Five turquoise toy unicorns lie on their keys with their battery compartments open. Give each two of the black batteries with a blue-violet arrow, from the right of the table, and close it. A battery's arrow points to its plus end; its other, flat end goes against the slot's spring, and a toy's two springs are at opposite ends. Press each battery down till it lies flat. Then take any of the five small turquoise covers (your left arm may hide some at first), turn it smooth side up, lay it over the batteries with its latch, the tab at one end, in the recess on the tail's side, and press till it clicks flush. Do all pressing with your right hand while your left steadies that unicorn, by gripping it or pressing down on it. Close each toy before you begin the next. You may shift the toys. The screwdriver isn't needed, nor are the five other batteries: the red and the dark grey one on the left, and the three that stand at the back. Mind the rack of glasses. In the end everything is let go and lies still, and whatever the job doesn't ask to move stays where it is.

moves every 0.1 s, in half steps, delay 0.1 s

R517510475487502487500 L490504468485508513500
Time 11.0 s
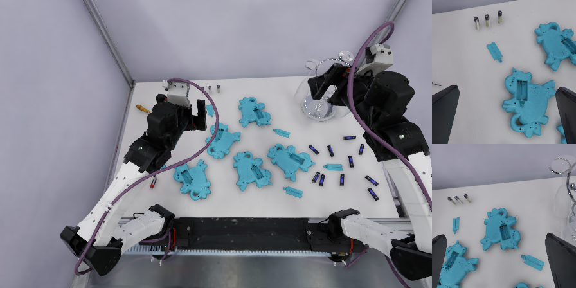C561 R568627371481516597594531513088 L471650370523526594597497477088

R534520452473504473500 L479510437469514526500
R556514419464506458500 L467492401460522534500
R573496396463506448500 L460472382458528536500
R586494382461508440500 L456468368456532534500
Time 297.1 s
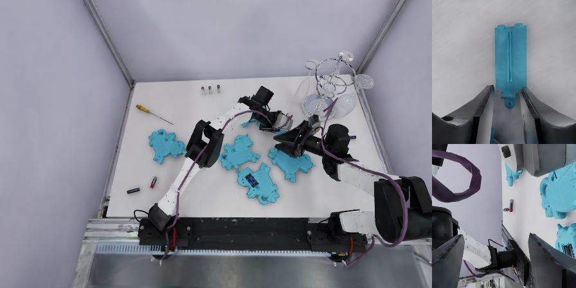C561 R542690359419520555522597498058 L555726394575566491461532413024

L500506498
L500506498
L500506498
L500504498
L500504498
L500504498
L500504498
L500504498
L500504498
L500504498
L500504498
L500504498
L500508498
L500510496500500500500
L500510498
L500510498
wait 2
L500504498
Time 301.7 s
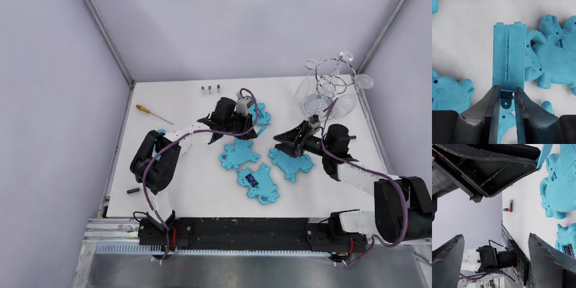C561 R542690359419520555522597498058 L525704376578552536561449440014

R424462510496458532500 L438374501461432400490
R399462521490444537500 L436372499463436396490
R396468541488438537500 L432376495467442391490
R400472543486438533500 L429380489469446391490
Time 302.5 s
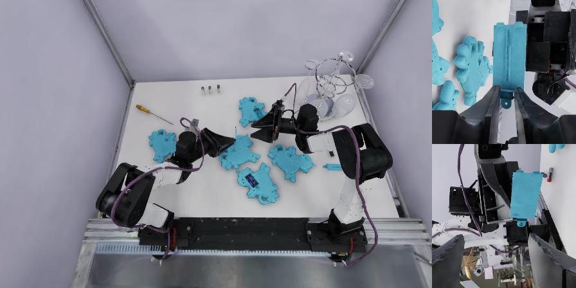C561 R520688371402503519502600492058 L503695365572523565519403514014

R490492490496488504500 L526436507514494467490
R492496490496492502500 L522446507517498477490
R492496494496492502500 L506448510517496483490
R492496494496494502500 L503448512519496485490
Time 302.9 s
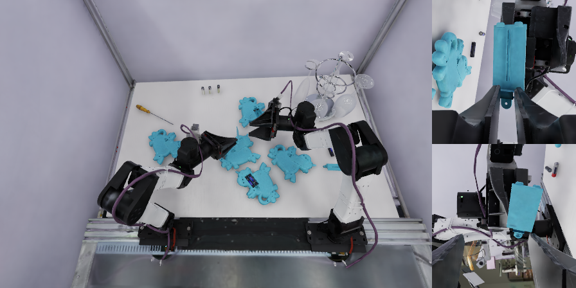C561 R519687371401502515501600492058 L505693364572518568507402518014

R492498494496494502500 L502452508519498487490
R494500498 L502454508519498489490
R496504500 L504458506517500489490
L504466504514500491490
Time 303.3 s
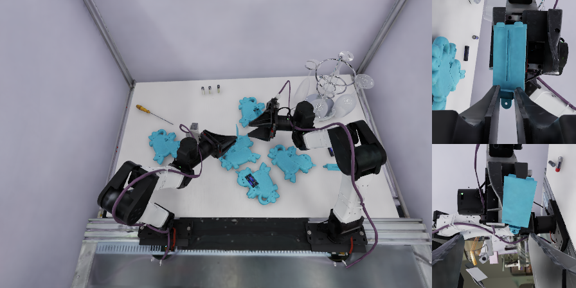C561 R518687371401501513500600491058 L505691365571514569504401515014

L502472504512500493490
L502480502508500496490
L500486502506500498490
L500494502
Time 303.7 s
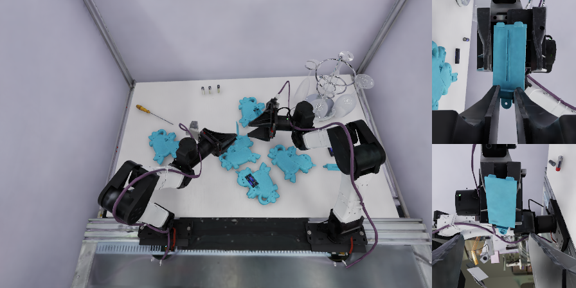C561 R518687371401501512500599490058 L505687365571508570501401510014

hold
hold
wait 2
R472498495504498498500
R441498489508496496500
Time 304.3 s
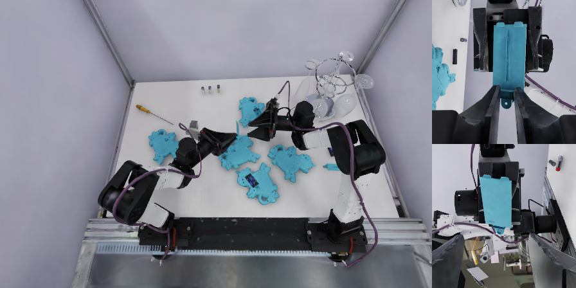C561 R518687371401501512500600490058 L505687365571507570501400509014

R433500489508496496500
R442506497
R466514510498506496500
R479516517496508494500
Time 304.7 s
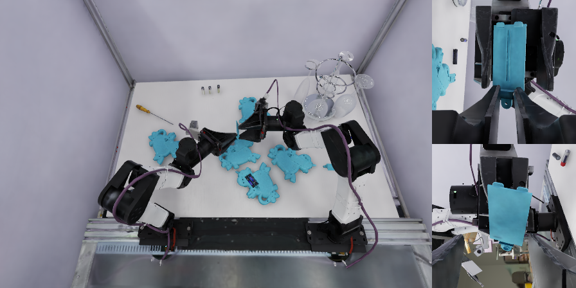C561 R509685367400500506500600495058 L505687365571507570501400510014

R487514515498508496500
R490510510498506496500
R496510510498506496500
R498510510498506496500
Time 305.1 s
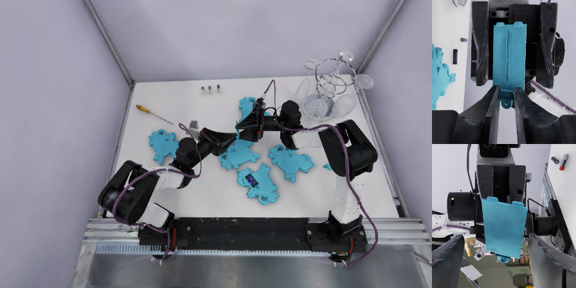C561 R506686368400501507501600494058 L505687365571507570501400510014

R500510510498506496500
R500510508498506496500
R500508508
R500506504
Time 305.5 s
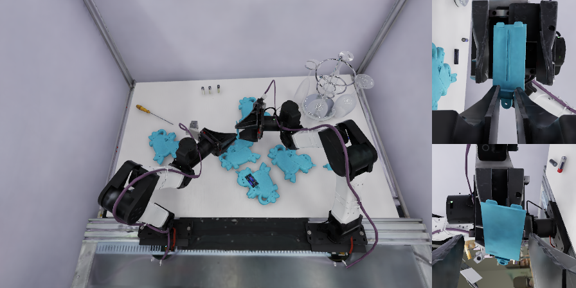C561 R506686369400502509501600494058 L505687365571508570501400510014

hold
hold
hold
hold
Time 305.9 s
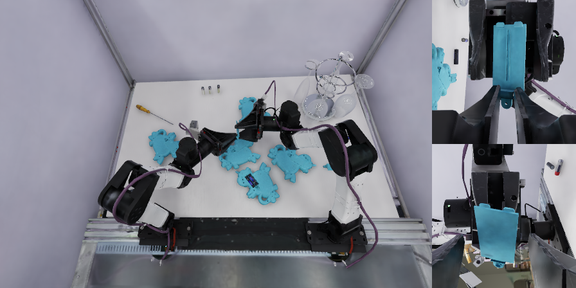C561 R506687369401503510502600493058 L505687365571508570501400510014

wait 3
R506498498
R510498498
R510498498
R508498498
R508500498
R508498498
R508498498
R506500496
R506500496
R504500496
R502498496
R502496496
R500494498
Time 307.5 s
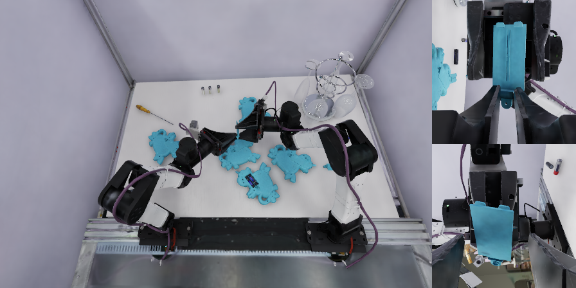C561 R507688369401503510503600492058 L505687365571508570501400510014

R500494498
R500494500
R500494500
R500494500
R500494500
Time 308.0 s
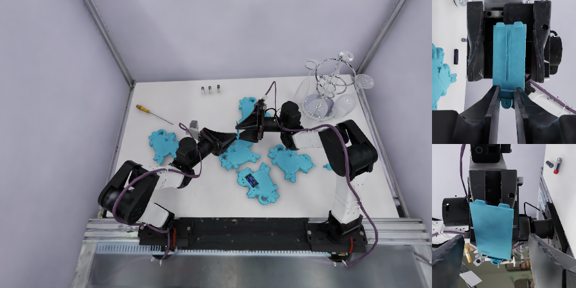C561 R507688369401503510503600492058 L505687365571508570501400510014

R500496500
hold
hold
hold
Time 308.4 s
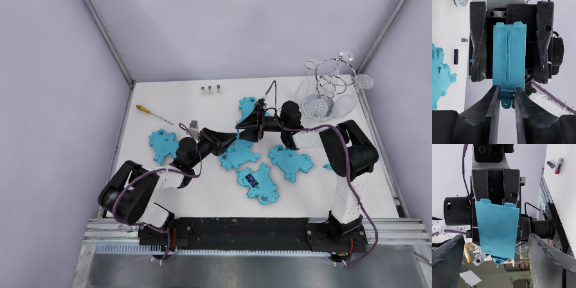C561 R507687369401503510502600493058 L505687365571508570501400510014

hold
R500502502500500500460
R500502500500500500460
R500502500500500500460
R500500500500500500473
